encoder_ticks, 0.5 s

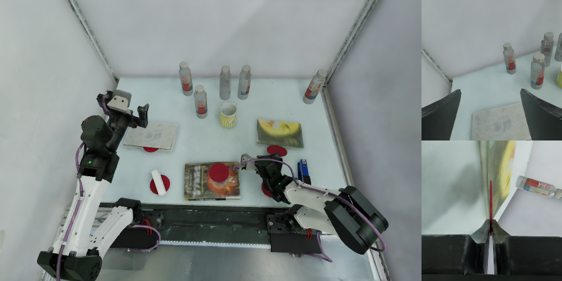R joints 39 66 11 14 38 -63, 267 -254 68, 87 -9 -49, 49 -5 87, 4. L joints -7 44 49 -4 5 14, 307 270 363, 98 -19 4, -18 -96 -23, 87. Camera -175 -24 950, 50 5 -86, 4 -100 -3
2492,2794,2178,2213,2477,1337,4,1971,2545,2608,2002,2103,2207,87

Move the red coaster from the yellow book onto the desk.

2348,2865,2338,2170,2356,1232,0,1971,2545,2608,2002,2103,2207,87
